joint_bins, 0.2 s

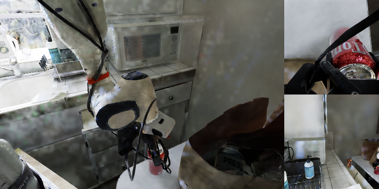R joints -25 15 -13 -157 -1 182 15, 325 -277 101, 10 -14 -99, 80 61 0, 62. Camera 1 -410 576, 76 42 -50, 47 -88 -3

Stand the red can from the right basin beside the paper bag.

127 132 129 129 129 131 129 182
